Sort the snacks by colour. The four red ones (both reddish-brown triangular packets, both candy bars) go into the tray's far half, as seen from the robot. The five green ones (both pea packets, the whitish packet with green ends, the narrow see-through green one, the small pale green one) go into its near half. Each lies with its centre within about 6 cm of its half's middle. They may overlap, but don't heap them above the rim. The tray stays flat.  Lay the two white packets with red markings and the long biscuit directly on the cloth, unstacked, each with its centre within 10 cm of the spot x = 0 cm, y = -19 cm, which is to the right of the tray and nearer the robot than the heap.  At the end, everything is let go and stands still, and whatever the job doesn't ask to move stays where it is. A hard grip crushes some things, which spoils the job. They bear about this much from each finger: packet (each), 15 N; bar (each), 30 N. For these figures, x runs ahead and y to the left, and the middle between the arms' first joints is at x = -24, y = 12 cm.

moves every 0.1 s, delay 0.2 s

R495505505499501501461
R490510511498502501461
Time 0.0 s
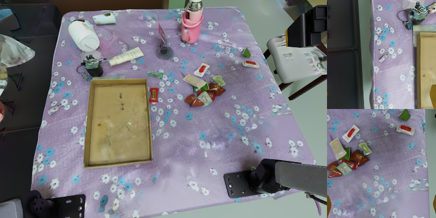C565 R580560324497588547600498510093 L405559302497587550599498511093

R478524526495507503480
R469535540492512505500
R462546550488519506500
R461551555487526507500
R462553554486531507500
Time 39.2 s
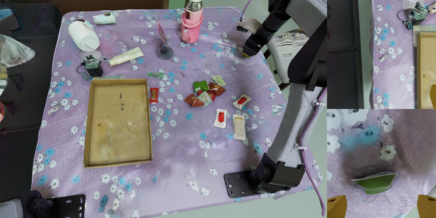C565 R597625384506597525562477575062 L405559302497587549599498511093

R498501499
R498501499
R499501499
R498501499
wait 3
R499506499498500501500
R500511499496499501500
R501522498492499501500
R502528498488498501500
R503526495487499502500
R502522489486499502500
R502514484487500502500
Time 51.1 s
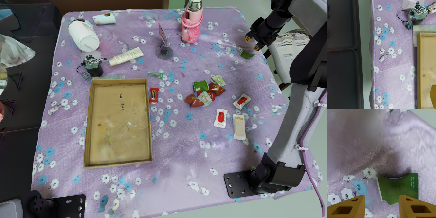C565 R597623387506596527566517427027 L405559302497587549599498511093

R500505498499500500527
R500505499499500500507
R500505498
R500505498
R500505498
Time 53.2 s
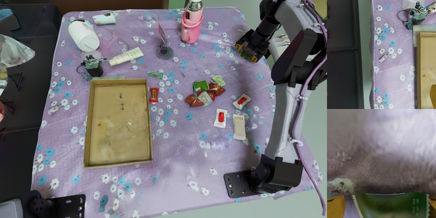C565 R597636384503600508570504428063 L405559302497587549599498511093

R500500497499501500495
R500499499499500500495
R500499499500500500495
R500499500500500500495
R501499501501501500495
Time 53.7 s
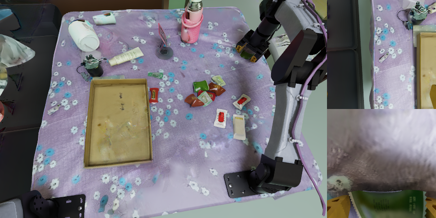C565 R597636383503600506570503428054 L405559302497587549599498511093

R500499501501500500495
R500499501501500500495
R500499501501500500495
R500499501501500500495
R500499501501500500495
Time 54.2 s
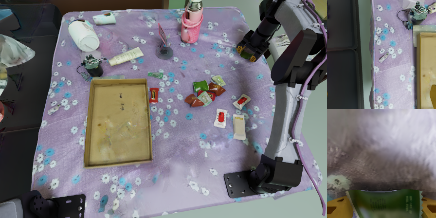C565 R597636383503600506569502428048 L405559302497587549599498511093

R500495502502500500509
R501490503504500500500
R501478505510500499500
R501465508516500498500
R501459511518500497500
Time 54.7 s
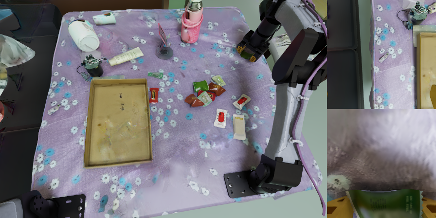C565 R597636383503600507570503428048 L405559302497587549599498511093

R503452521521500497500
R504456527520500497500
R504463523516500498500
R503472518512500498500
R502476513509500499500
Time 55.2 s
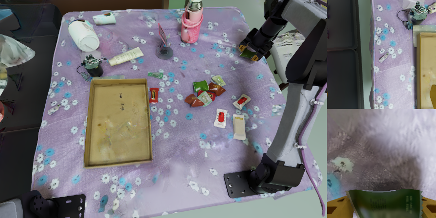C565 R597630382504599516570509429048 L405559302497587549599498511093

R502476512509500499500
R502475512509500499500
R502476511508500499500
R501481509506500499500
R501490506504500499500
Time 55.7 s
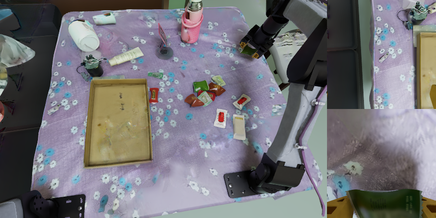C565 R597627384505598521570512429048 L405559302497587549599498511093

R501496504
R501497503
R501498502
R501498501
R500498501
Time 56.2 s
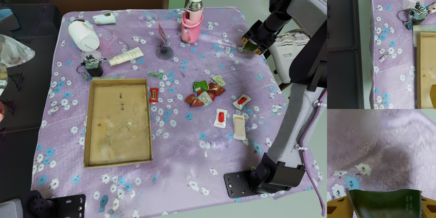C565 R597625385505597524570514430048 L405559302497587549599498511093

R500498501
R500498501
R501498501
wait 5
R493500494497500501500
R487499488494499501500
R468496471486497502500
R451494454479495503500
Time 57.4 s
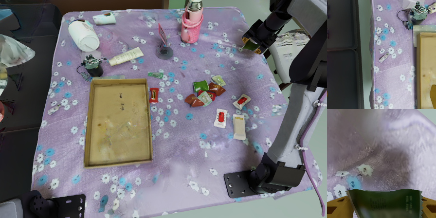C565 R597624386505597525570514430048 L405559302497587549599498511093

R437493438474493503500
R432493427472492502500
R434495421477491501500
R437501416481491500500
R439503417486491499500
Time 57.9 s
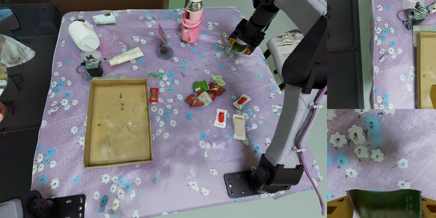C565 R573617371501600510579505439048 L405559302497587549599498511093

R439502426490491499500
R439503434494490499500
R439505438495490499500
R440507438495490499500
R441507437495490498500
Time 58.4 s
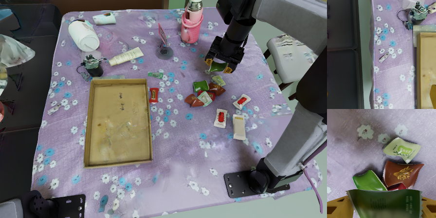C565 R546613343501600502590500456048 L405559302497587549599498511093

R442508437495490498500
R444509436495491497500
R445510436495491497500
R446511436495492496500
R447511436495492495500
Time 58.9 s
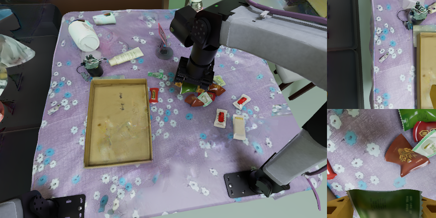C565 R518611319499600503597502477048 L405559302497587549599498511093

R448510438495493495500
R446511441495494495500
R447516442495494492500
R452525440494495489500
R456528439494496487500
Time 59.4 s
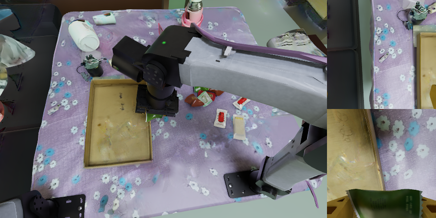C565 R489608296492600505600508496048 L405559302497587549599498511093

R471545451494498486500
R484561464495499486500
R502571480496501486500
R507571492497502488500
R510561497497502490500
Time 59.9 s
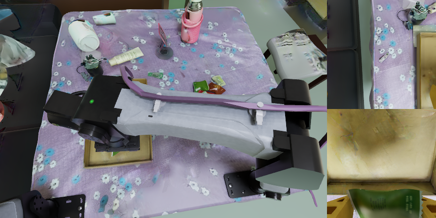C565 R471616277494600502600505507048 L405559302497587549599498511093

R509551498498502491500
R510542498498502492500
R512538497498502491500
R514537497497502490500
R515536496497502489500
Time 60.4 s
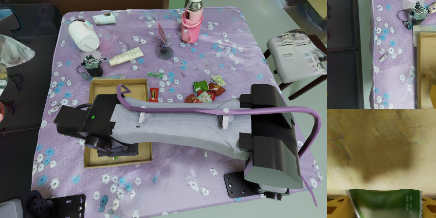C565 R470625277494600502600506506048 L405559302497587549599498511093

R517535496497502489523
R518535495497502488523
R518534495497502488513
R518533495497502488500
R518533496497502488500
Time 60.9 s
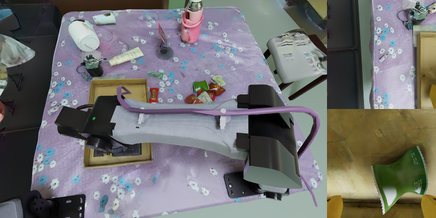C565 R470626277493600502600507506070 L405559302497587549599498511093

R516529496497502489500
R512518497498501493500
R507506498499501497500
R504500499
R503499499
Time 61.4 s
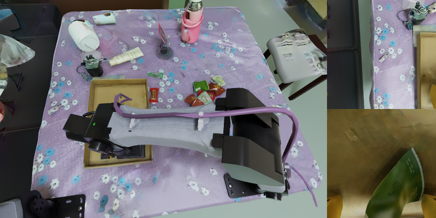C565 R473634276502600500600498505071 L405559302497587549599498511093

R503499499
R503498499
R503499499
R503499499
R503499499
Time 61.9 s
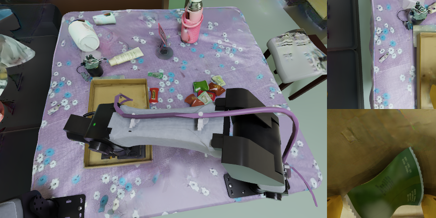C565 R473634276502600500600498504071 L405559302497587549599498511093

R503499500
R503499500
R503498499
R502499499
R502493499
R502488500
R502472500
R502456500
R502441512500493501500
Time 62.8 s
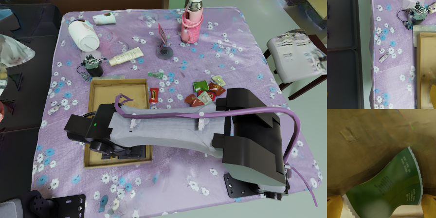C565 R475634276504600499600496504071 L405559302497587549599498511093

R501432525501486504500
R512445545501469505517
R521462559500455504517
R525478564500442503509
R521486562500434504500
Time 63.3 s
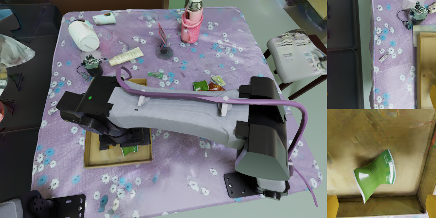C565 R479619286506600498597494522087 L405559302497587549599498511093

R516488558501429505500
R513489557501427506500
R512492561502427506500
R513497566502427506500
R513508561502435504500
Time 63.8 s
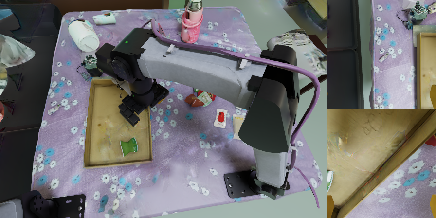C565 R491617309505600498558498581087 L405559302497587549599498511093

R511517555501443502500
R504518538502457502500
R496516527503469503500
R491508518504480504500
R489506515504487504500
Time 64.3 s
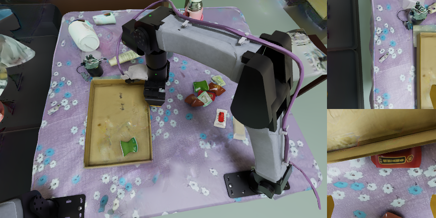C565 R499621325505600497504503600087 L405559302497587549599498511093

R489506514504492504500
R489506514504494504500
R489506514504496504500
R489506514504497504500
R490505513504498503500
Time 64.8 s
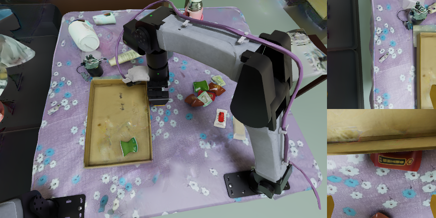C565 R499621326504600497495503600087 L405559302497587549599498511093

R492502511503499503500
R494497509503499502500
R496495506503500502500
R499496503
hold
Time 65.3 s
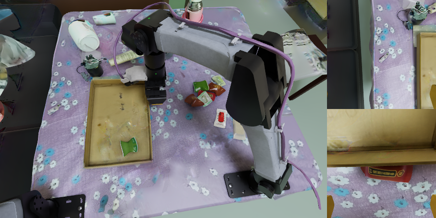C565 R496623329501600500492500600087 L405559302497587549599498511093

R502499499
R502499499
R501499499
R501499499
R502499499
R501499499
R501499499
R501499499
R501499499
R501505499
R501511499500501500500
R500524500500503500500
R498532502500504500500
R496532504501504501500
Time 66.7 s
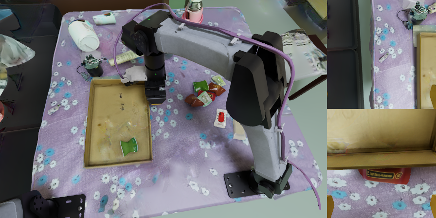C565 R497626328503600499493501600087 L405559302497587549599498511093

R495531505501503501500
R496528504
R497525503
R498519502500502500495
R499515501499502499495
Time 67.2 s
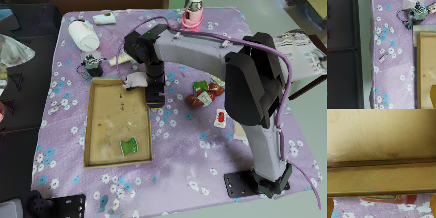C565 R496634329501600501494499600087 L405559302497587549599498511093

R500513500499502499495
R500512500499502499495
R500512500499502499495
R501512499499501499495
R501511499498501499495
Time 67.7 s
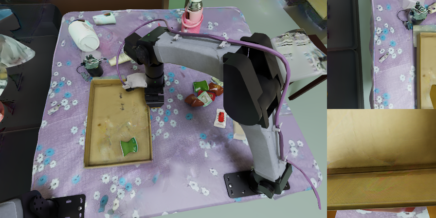C565 R495635330500600502495498600078 L405559302497587549599498511093

R501508499499501499495
R500504500499501500495
R500504500499500499495
R500504499499500499495
R500504499499500499495
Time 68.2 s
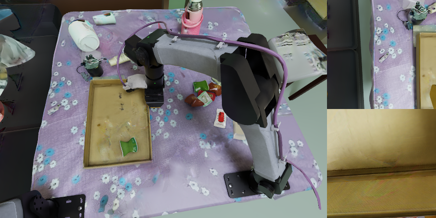C565 R496636330501600501496499600070 L405559302497587549599498511093

R500504499499500500495
R500504499499500500495
R500504499499500499495
R501504500499500499495
R500504500499500499509
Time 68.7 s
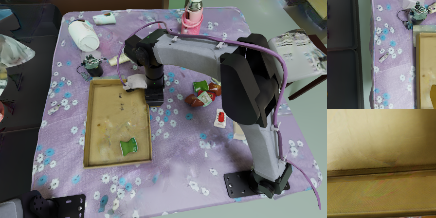C565 R496636330501600501496499600066 L405559302497587549599498511093

R500504500
R501503500
R501503499
R501503499
R501503499
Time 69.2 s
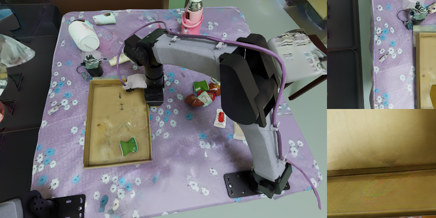C565 R496636330501600501496499600066 L405559302497587549599498511093

R501503499
R501503499
R501503499
R501503499
R501503499
R501503499
R501503499
R501503499
R501500499500500500500
R502496499
R503485500503500503500
R504474500505500505500
R505457500508500509500
R507441501511500511500
R503435503512499512500
R497432507513499513500
R496446506511498511500
R498462503508498508500
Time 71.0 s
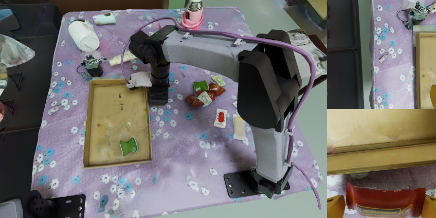C565 R498627329496600507498493600066 L405559302497587549599498511093

R499470502506498506500
R499471501506498505500
R498469502506498506500
R498469502506498506500
R498471502506498505500
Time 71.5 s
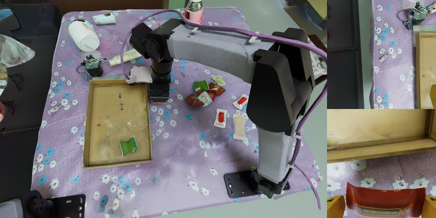C565 R499625329494600508498492600066 L405559302497587549599498511093

R498475502505498505500
R498484501503499503500
R499493501
hold
hold
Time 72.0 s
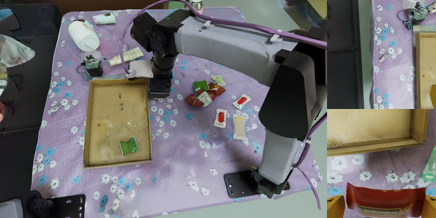C565 R498618330489599513497487599066 L405559302497587549599498511093

hold
R495495498500502500506
R491489497499504500500
R474487491500511504500
R459489485500518506500
R441500472496529509500
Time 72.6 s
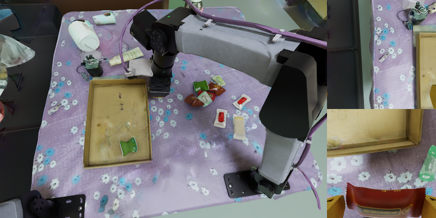C565 R496614331487598515500484599066 L405559302497587549599498511093

R428507467493538513500
R424516468489544515500
R425521471487548516500
R437534481487544511500
R450547487486540506500
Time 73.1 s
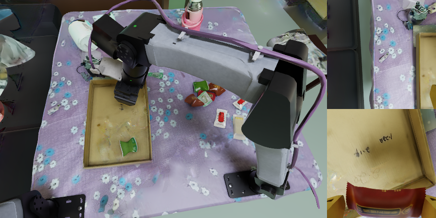C565 R471613318478596516536493593066 L405559302497587549599498511093

R471553494487529499500
R485554496489520495500
R494542498492512494500
R498531496494508495500
R499522496496505496500
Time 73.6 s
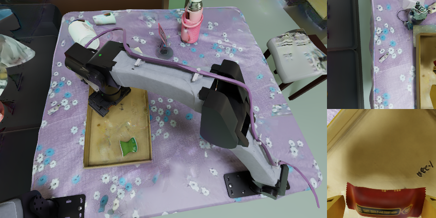C565 R458627315480597513563503577066 L405559302497587549599498511093

R501519495496504496500
R501520495496503495500
R501522494496503495500
R502521494496502495514
R503520494496502495513
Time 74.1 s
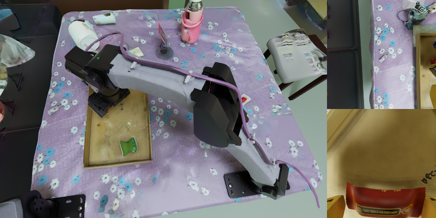C565 R457629316480597513565503576066 L405559302497587549599498511093

R503519494496502495508
R503519494496502495500
R502519494496502496500
R503517494497502496500
R502510495498501497500
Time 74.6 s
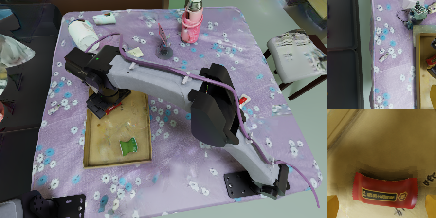C565 R457631316482598512566503575078 L405559302497587549599498511093

R501503497
hold
hold
hold
hold
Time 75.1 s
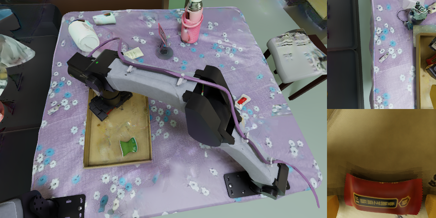C565 R458634315485598510567502574078 L405559302497587549599498511093

R499494500501500502500
R499488500501500503500
R499472500503500507500
R499455500505500510500
R515442504504504508508
R527430509502509507508
R550442514496520499500
R575462518490529489500
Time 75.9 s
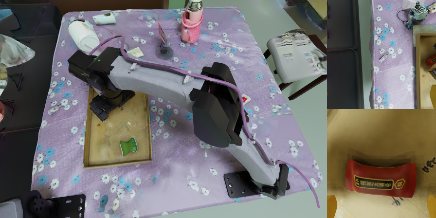C565 R461626314483598511568503573085 L405559302497587549599498511093

R592483518485540484500
R599493514483545482500
R599492509488550489500
R595486508494553495500
R591482510500556500500
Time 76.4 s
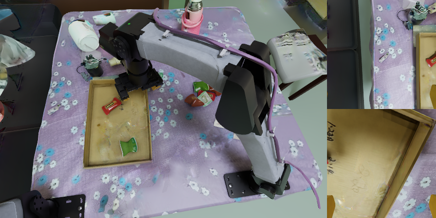C565 R491622324503600500594497533085 L405559302497587549599498511093

R581481519506557504500
R576487523508556504500
R576492524507554504500
R576496523507550503500
R576498522507546503500
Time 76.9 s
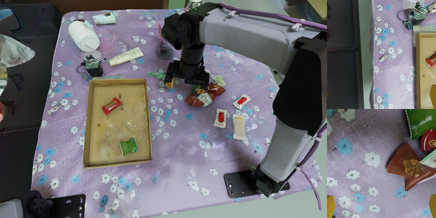C565 R528620329506600493592492462085 L405559302497587549599498511093

R565501518507536502500
R553504515507527502500
R532506510507517502500
R518506506506510502500
R506501505506505501500
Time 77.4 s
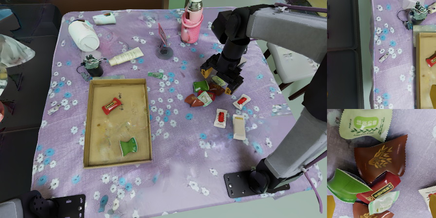C565 R555624336503600492564492424085 L405559302497587549599498511093

R503496504506503501500
R502495502505502501500
R503495500504501501500
R503495500504501501500
R503495499504501501500
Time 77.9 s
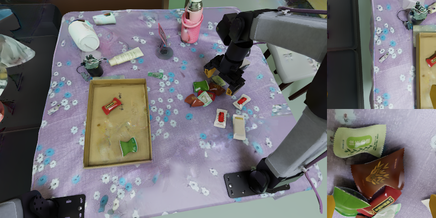C565 R555626337502600494561494421085 L405559302497587549599498511093

R503494500504501501500
R502493502504501501500
R501495502
hold
hold
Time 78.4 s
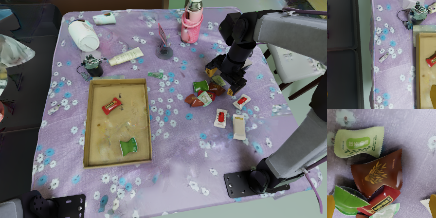C565 R556624337501600498560497420085 L405559302497587549599498511093

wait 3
R500506500499498500500
R500511501499497500500
R500522502499493500500
R500532503499490500500
R500535504499490500500
